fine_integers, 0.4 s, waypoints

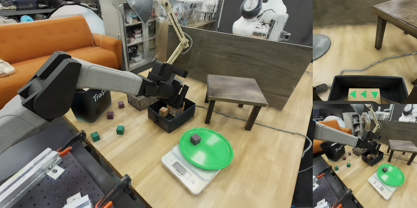R 685 -97 58, 85 -9 -51, -12 -99 -3, 52. Camera 188 -396 473, 62 52 -59, 64 -77 0
68489,-9719,5823,26983,-1835,15344,5193

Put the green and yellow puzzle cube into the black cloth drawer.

69108,-10379,6247,26752,-1941,15637,1128
